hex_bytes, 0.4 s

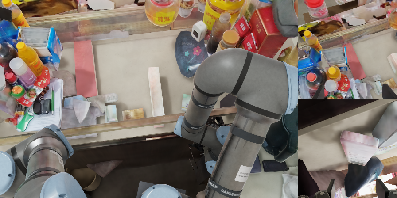R 257 1230 483, 1 40 92, -97 -23 11, 64. L -412 628 518, 12 88 47, 98 -2 -20, 87. Camera 1303, 0 92 40, 100 0 0

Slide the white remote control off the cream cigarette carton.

86F7F88CF6FC9988D7461800800800800800800018
